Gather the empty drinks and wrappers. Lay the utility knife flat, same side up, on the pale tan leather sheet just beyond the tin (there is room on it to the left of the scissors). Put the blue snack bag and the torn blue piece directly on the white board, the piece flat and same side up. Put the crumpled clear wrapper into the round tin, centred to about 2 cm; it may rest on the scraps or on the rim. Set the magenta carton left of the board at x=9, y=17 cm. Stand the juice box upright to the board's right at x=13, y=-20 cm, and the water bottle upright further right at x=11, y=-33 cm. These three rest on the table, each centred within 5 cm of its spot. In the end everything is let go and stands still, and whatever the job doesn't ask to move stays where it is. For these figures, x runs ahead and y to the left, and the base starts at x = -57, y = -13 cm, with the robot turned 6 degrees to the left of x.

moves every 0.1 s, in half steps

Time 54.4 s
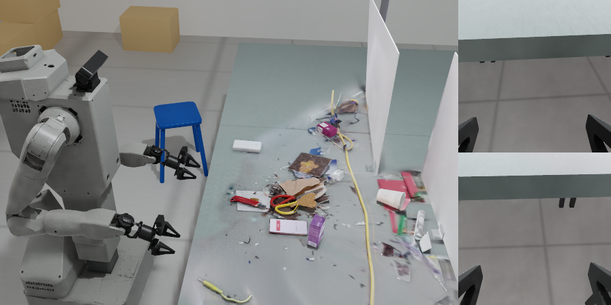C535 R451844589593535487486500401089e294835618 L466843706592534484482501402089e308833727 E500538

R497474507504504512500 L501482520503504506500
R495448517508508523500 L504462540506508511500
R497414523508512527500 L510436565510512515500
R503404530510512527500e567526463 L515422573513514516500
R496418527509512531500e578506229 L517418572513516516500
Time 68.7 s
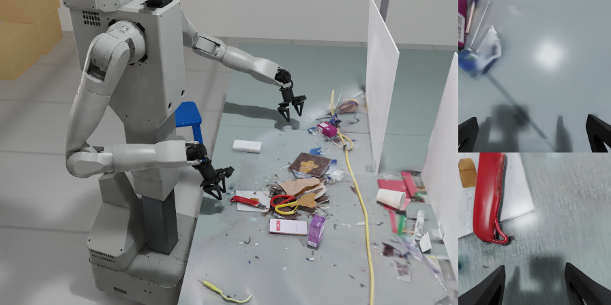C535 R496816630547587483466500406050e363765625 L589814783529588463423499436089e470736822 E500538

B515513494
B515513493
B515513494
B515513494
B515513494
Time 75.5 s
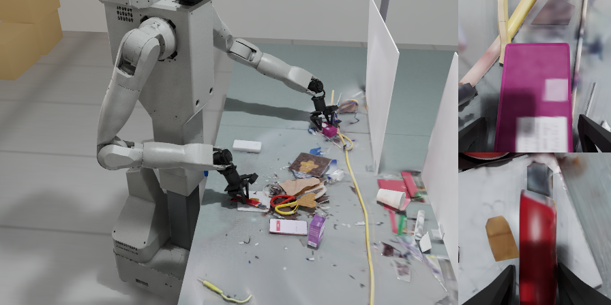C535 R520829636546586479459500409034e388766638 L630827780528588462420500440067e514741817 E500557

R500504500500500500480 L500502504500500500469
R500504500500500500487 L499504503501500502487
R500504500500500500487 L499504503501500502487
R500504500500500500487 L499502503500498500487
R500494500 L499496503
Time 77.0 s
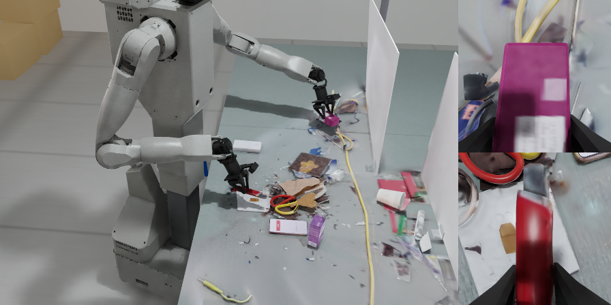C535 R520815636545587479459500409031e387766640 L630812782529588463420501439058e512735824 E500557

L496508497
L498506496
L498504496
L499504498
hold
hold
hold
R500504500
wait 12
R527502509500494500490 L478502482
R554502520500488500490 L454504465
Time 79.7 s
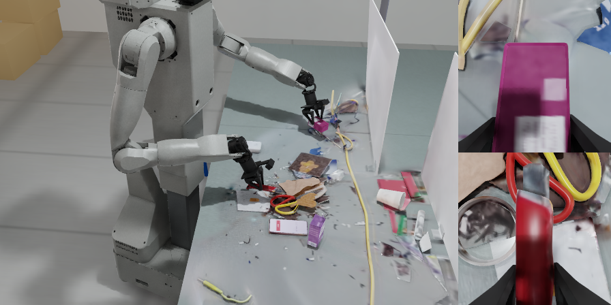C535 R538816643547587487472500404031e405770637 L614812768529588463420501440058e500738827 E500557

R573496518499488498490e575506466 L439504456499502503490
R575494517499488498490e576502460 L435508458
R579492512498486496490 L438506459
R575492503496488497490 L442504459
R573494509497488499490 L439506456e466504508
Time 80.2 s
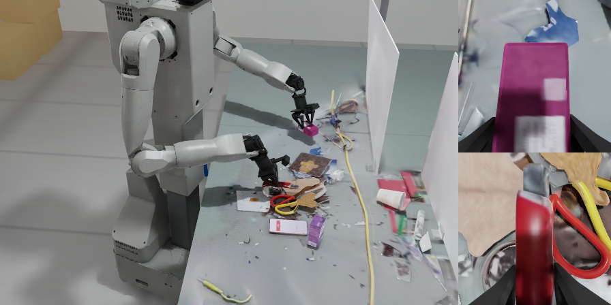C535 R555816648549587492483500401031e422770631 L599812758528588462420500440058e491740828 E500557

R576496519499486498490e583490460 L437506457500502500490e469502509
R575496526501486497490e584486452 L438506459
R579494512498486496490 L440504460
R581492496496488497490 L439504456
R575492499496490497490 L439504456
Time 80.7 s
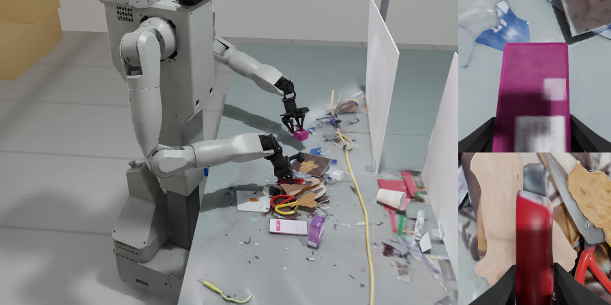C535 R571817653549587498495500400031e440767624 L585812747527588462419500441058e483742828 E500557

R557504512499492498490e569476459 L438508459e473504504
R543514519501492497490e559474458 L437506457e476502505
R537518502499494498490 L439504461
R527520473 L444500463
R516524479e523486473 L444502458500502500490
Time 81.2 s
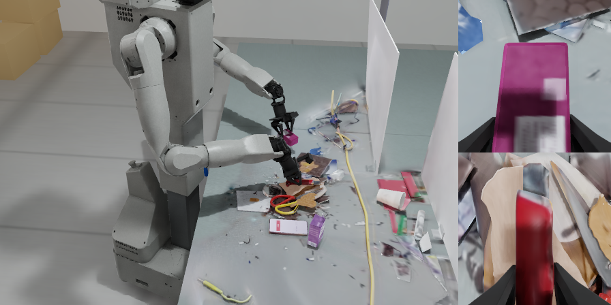C535 R579821657550587501500500400031e451762619 L571812737528588462419500441058e476743828 E500557

R505528497e517486472 L438506455e476508496
R504524494 L439506456
R511512481 L442502459
R508512485 L445500460
R503510492e513488476 L439504456e479508494
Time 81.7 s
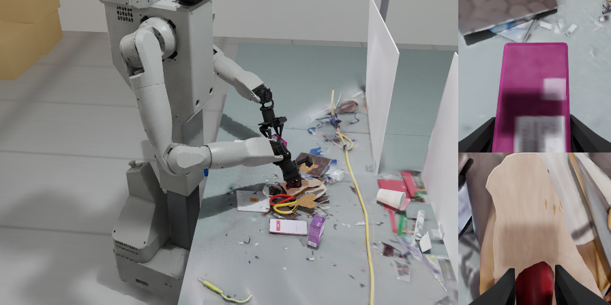C535 R579826658550586501500501400031e453761616 L557813726527588462419500442058e469746825 E500557

R501506493e515484471 L437506457e483506497
R504500489 L442502459
R505500491 L448500463
R501504493 L446502457501502497490
R497506495e510490480 L438506455e482510491
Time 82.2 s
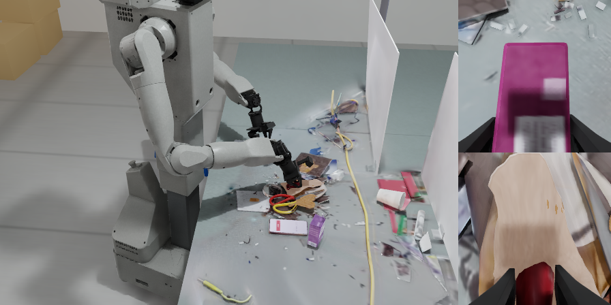C535 R579825658550586501501501400031e455758613 L542813715527588462418500443058e463748822 E500557

R498506496e513488476 L440506458e487508491
R503500492 L448502461
R504500494 L453502463
R498506501 L448504457
R497504504e511490481 L438510455e483514484
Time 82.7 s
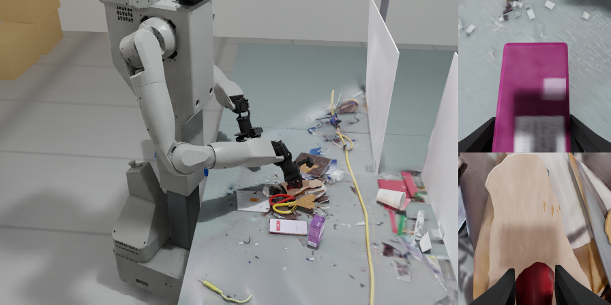C535 R580825657551586500500500400031e457757610 L528814705527589462418501443057e458751818 E500557

R498504501e513488480 L448508463e495510489
L468522476
L498528487
R499504503 L500530491
R499504503 L495528494e522504505
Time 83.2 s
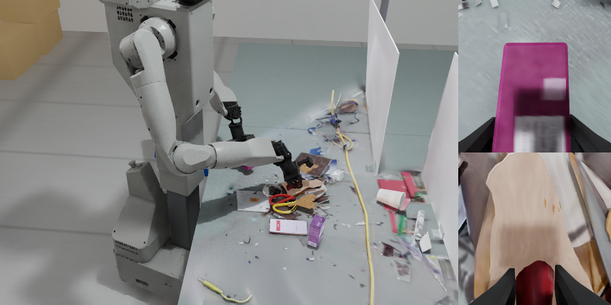C535 R580825657550586501501500400031e458755608 L520820700526589462418500443057e457752816 E500557

R498504501e512490483 L501524497e531500509
Re514488482 L511522504
R503500496 L519522511
L509518505
R499506503 L505516502e529498510
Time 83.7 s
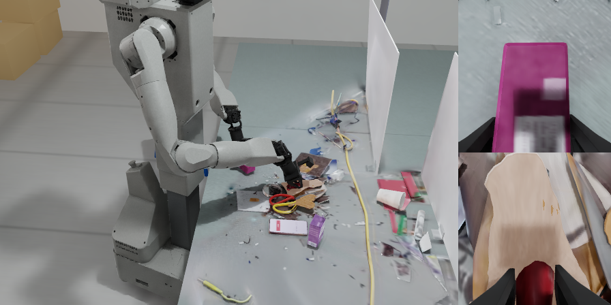C535 R580825656551586500500500400031e459753606 L520824700526589462418499443057e460753816 E500557

R497506504 L505516502e535498512
L512516505
R498504501e510492488 L520512508
Re510492488 L509508505
L505504502e514498506
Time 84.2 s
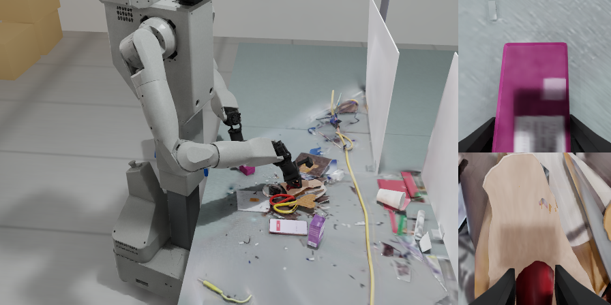C535 R580825657550586500500500400031e460752605 L520826699526589462418499443057e464752817 E500557

L506502504e514498506
R498504501 L507502505
R498504501 L510502506
L508502503
L505502502
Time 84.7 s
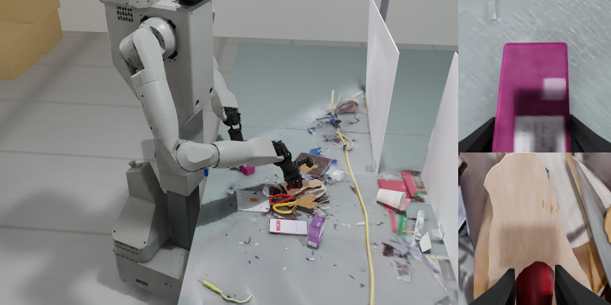C535 R580825656550586501500500400031e460752605 L520826700526589462418500443057e466752818 E500557

R498506501 L504502503
R498504501
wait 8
R500504500
hold
hold
hold
hold
hold
hold
hold
R500504500500500500519 L500504500500502500519
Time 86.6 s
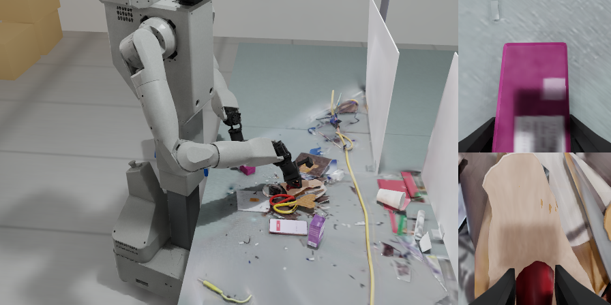C535 R579826657550587501500501400032e460752605 L520826700526589462418500443059e466752818 E500557

R500502500500500500519 L499504498500502500519
R500502500500500500515 L502502499500500500515
hold
L496504497
L497504499
hold
R500472500 L500474500
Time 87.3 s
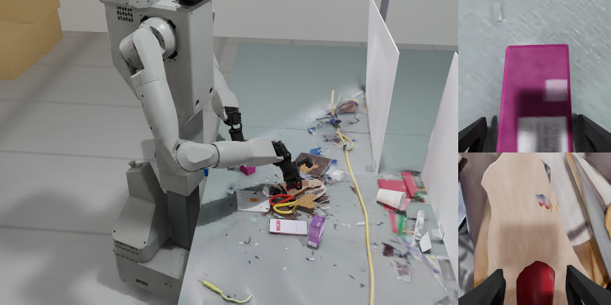C535 R579825657550587500500500400048e460752604 L521826700526589462418500443075e467751819 E500557

R500440500 L500444500
R502422472501504497508 L512426501500506500500
R502426441500510496508 L515434508500514500500e567472536
R496448419496512497514 L532462516502522499500e609460545
R491470418496512497510 L553482521504528494500e630452543
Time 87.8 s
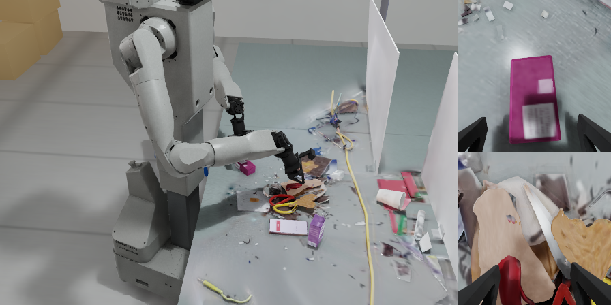C535 R579809646552585497494500400062e456749597 L522813700520589459412498452075e477746824 E500557

R493476430499512498505 L564490522505528493500
R493476435499512498510 L566494521505526493500
R494474434499512498510e483478461 L558498519504526494500
R493476435499510498506e483476460 L551500518502524495500e597446517
R494474427499510498510 L554498520504524494505e596444515
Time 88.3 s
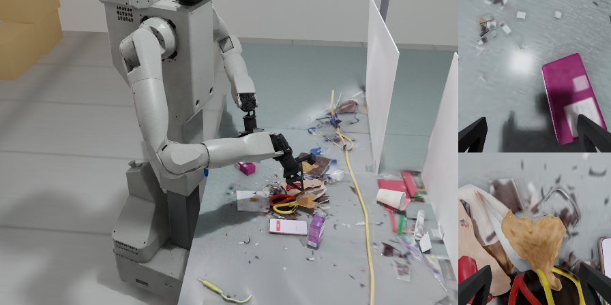C535 R577804632551585492485500401073e452745590 L532812703514589457404501471075e498737829 E500557

R500468422498512496510 L561494519505526496505e589444510
R498470428498512496506 L567492519504528494500e579450506
R495478429498512496508 L570492520503528492500
R495482429499512498508 L567492519504526494500
R495486429499512498505 L560494518504524494500
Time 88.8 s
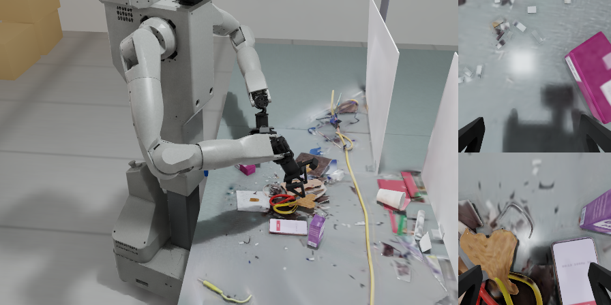C535 R576797614553584486475500403089e447740583 L542811707505590457400503494079e515726830 E500557

R495490427499514498500 L556494515502524495500
R495496425499514498500 L552496515503524496500
R494498423499514498500e484482477 L553498517503522496500
R494504423499512498500e484484477 L556496515502524495505
R496502419498512496500 L554496516502524495505
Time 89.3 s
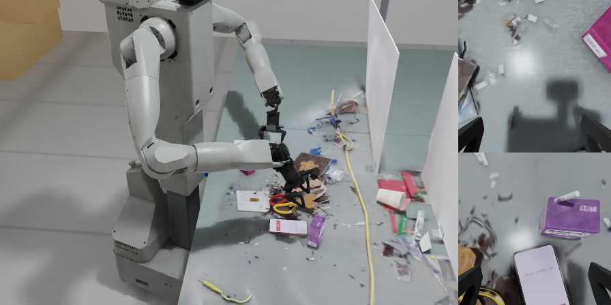C535 R575794595552583479463500407089e443736578 L554810711496591458402505519081e524720829 E500557

R499504425498514496500 L552496515503524496500
R512526438499510498500 L556494515503526496500
R526548452499506498500 L560496518503530496500
R524542471 L551496513502522495500
R515520499 L556494515502524495500
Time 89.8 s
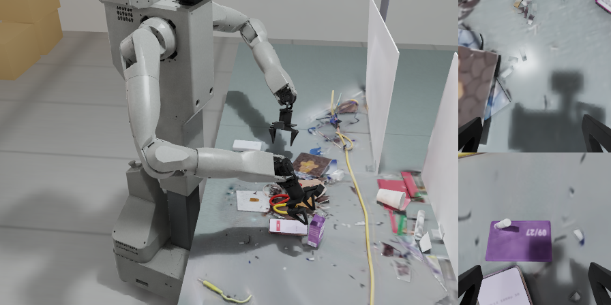C535 R577801580551582474456499410089e444736578 L565809715489592462409506542083e530717826 E500557

R510502511 L554496516501532497500
R508498507 L566500521503536496505
R506500504 L576494514502536495505
R504500505 L569496509503538496500
R504500505 L565502511503536496500
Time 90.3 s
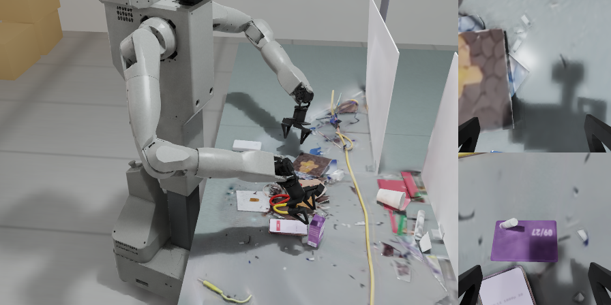C535 R578801581551582474457499410089e444736578 L580809721479593470428506569087e536716821 E500557

R504500505 L563508511503536496500
R504500503 L564510513503538496500
L566516512501538497500
L565518511501536497500
L563526511503536496500
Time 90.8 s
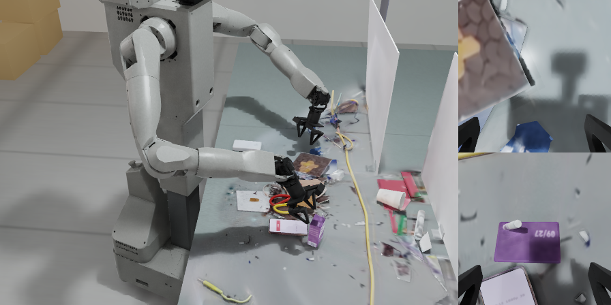C535 R578801581552582475457499410089e445736579 L595812727473594481455505589087e542719812 E500557

L563528511504538498500
R500504500 L538518501502522499500
L534516497501518497500
L534520501499522498500
L539524512504522498500
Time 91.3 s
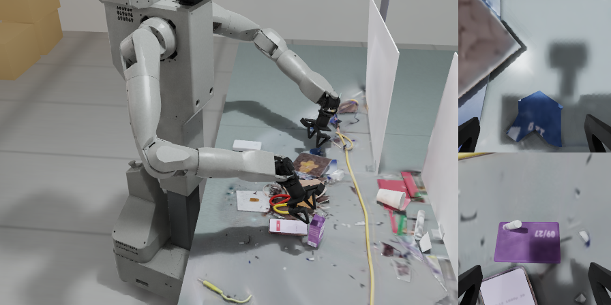C535 R578801581552582475457499410089e445736579 L605818730471595489476504597087e547722803 E500557

L523512498500512500500
L519510493500512500500
L518512500500512500500
L519514502502512499500
L515510499500510500500
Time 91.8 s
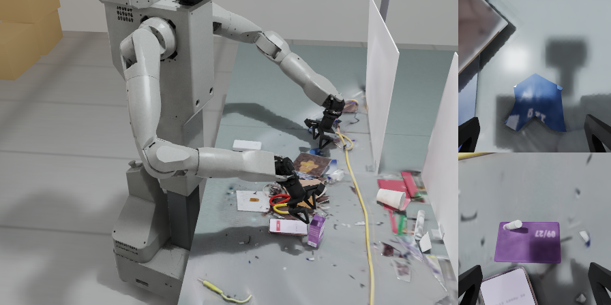C535 R578801582552582475457499410089e445736579 L610820732470595493486502599087e549723797 E500557

L514510497500508500500
L514508497500508500500
L513510498500508500500
L512508497499508498500
L505506497
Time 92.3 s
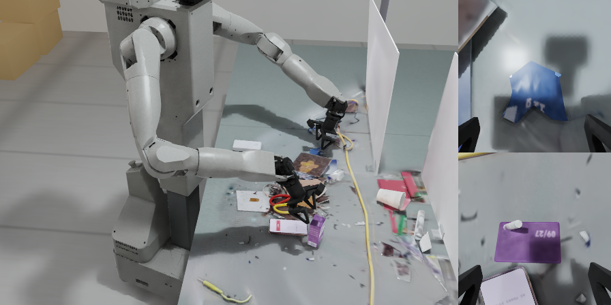C535 R578801582552582475457499410089e445736579 L613821732471595495492502600087e550724794 E500557

L500504496e507494496
L498504496e507494496
L504498498
L507496496
L505498497
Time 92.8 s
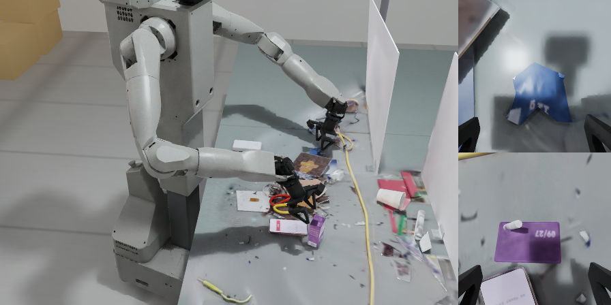C535 R578801582552582475457499410089e445736579 L613822731471595495494503600087e551723794 E500557

hold
L500504500
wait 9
R504506500 L501508502
R509510500 L502512504500498500500
R512512501 L502514504500496500500
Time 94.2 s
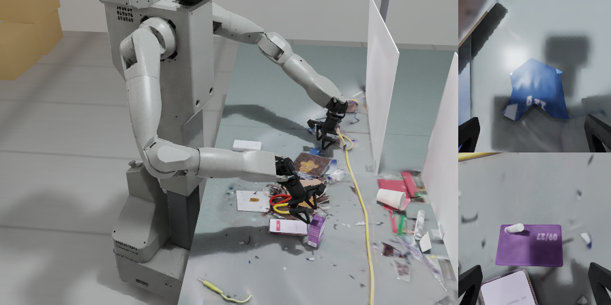C535 R579801582552582475457500410089e446736579 L614822732471596495492503600087e551723794 E500557

R513512500 L498516501
R512514501 L499516498500496500500
R511514499 L497518499e507498492
R510514497 L496520500e509496491
R510514497 L501516502
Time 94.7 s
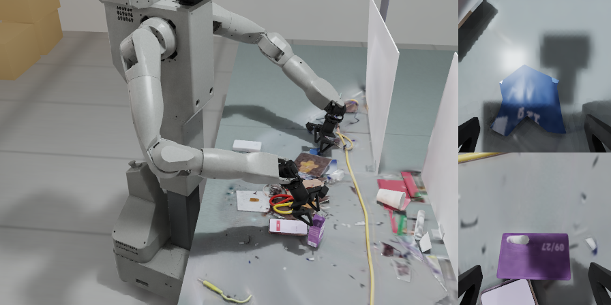C535 R582804581552582475457500410089e448737581 L613826734470595495490502600087e552723793 E500557

R510516497 L511506495
R511516499 L507508492
R510516497 L498514492
R509514496 L497516495
R509514496 L496518497
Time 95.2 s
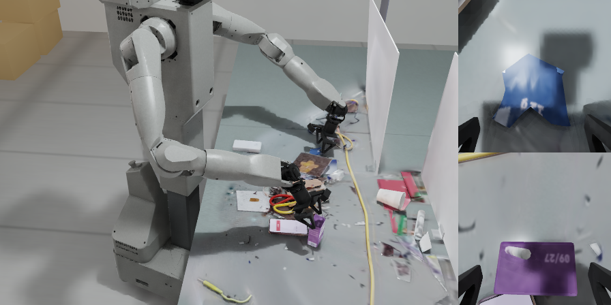C535 R584807581552582475457500410089e451738582 L615827733471596494489503599087e552723791 E500557

R509514496 L496518497e508498489
R508516498 L496518497e508496489
R504516500 L499514498
R502516499 L508506489
R500516500 L505510491
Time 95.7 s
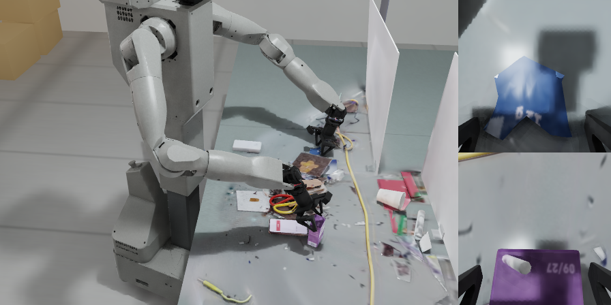C535 R586809580552582475457500410089e452738583 L614831734471596495489502599087e553723790 E500557

R499518498 L499518494
R498518501 L497518495
R498518501 L497518495e507500488
R500500500 L500500500
R500500500 L500500500500500500500
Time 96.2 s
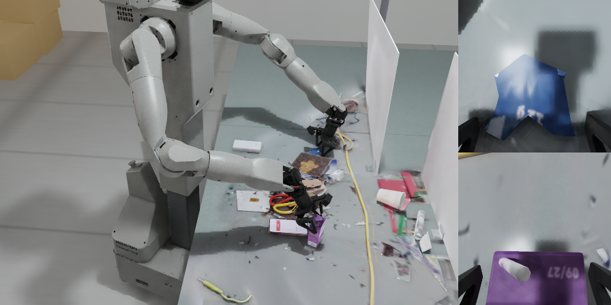C535 R586811580553581475457500410089e453739584 L614831733470595495491502600087e554722788 E500557

hold
R497504499 L496506502
R496500497 L496508502
R496496497 L496508502
R497498499500500500460 L497508504500500500474
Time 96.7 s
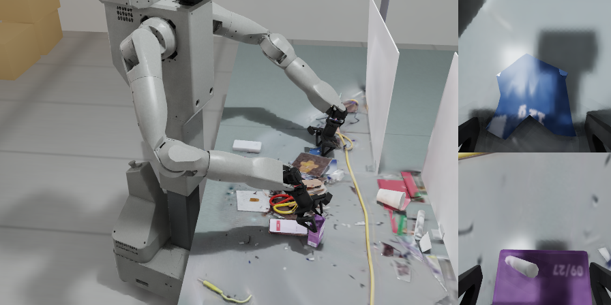C535 R586811581553581475457500410083e453739584 L615831734470595495490502600082e554722788 E500557

R498500496500500500460 L497508504500500500474
R497504495500500500472 L498502496498500501484
R497504495498500501487 L497504495498500501490
R497504495498500501487 L498504496500500500490
R498502496500502500487 L497504499500500500490
R498494496 L498494496
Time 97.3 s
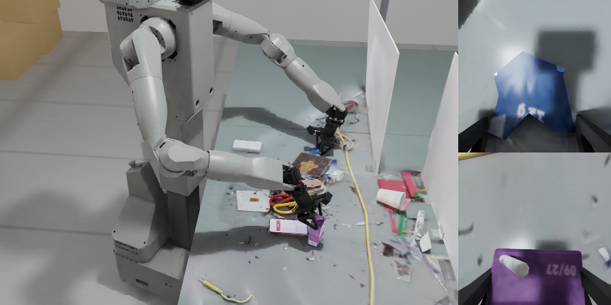C535 R586810581553581475457500410061e453738584 L614831734470595495491502600071e554722789 E500557

R498486496 L499486498
R499470498 L499470498
R499458498 L504456505
R502440499 L510438506
R503430496 L511428504
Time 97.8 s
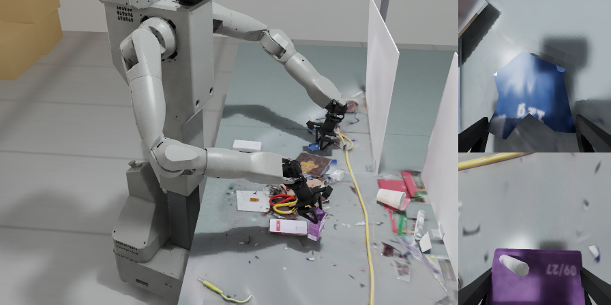C535 R585801581552582475457500410061e451737581 L613822733469595496491502600071e555718793 E500557

R505452496 L508452503
R503482496 L507482501
L502502504
R496508502 L496508502
R498508501 L496506502
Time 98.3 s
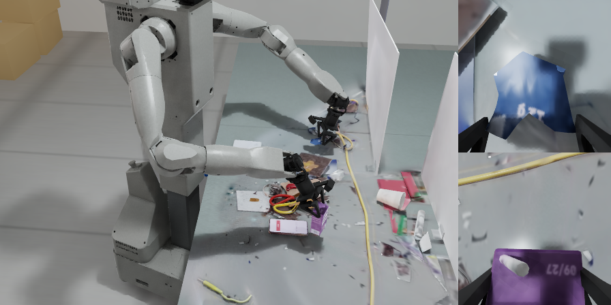C535 R587795580553581475457500410061e451735580 L614817734470595495491502600071e555715796 E500557

R498504501 L497506499
R498504501 L498506501
R499504503 L500504500
R500504500
R500504500
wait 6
R471502510500496500490 L480502481500492500490
R442502517500494500490 L457502463500484500490
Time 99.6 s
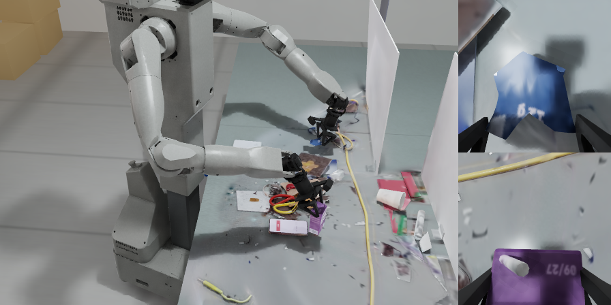C535 R584795582554581476459500409060e449735579 L613817731471596494486502599071e555715797 E500557

R449506509 L458504469498488501490
R443512501499498503490 L459506475498488501490
R436506506498496501490 L456504474500482500490
R431496518499492498490 L448502466501480502490
R424504513500494500490 L443504461501480502490
